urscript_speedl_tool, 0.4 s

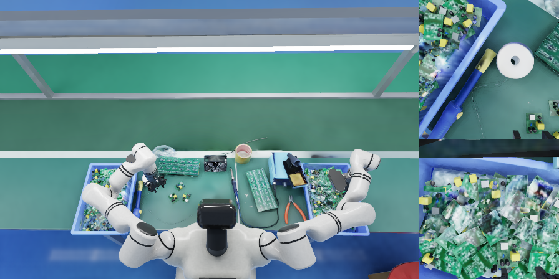R 611 1167 449, 15 99 4, -16 -1 99, 44. L -253 1136 446, 0 100 0, 82 0 57, 33. Camera 1279, -1 85 53, 100 1 0

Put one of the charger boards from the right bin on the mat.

speedl(in_tool([0.019, -0.001, 0.022, 0.00, 0.01, -0.01]), a=5) # right
rq_move(115) # right
speedl(in_tool([0.000, 0.000, 0.000, 0.00, 0.00, 0.00]), a=5) # left
rq_move(114) # left
